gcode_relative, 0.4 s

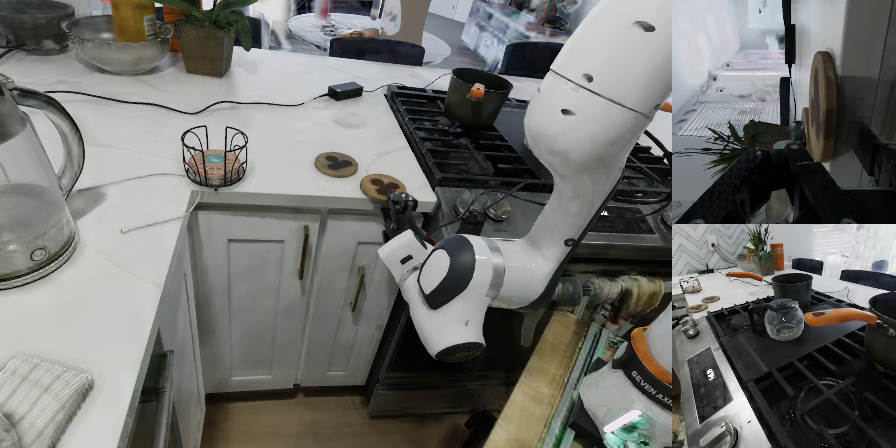R 514 33 8, 79 -61 0, 0 0 -100, 36. Camera 209 635 461, 45 -64 -62, -74 -66 14

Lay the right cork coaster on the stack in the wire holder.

G91 G1 X4.3 Y-2.7 Z0.4 A0.4 B0.2 C-1.7 S35.4
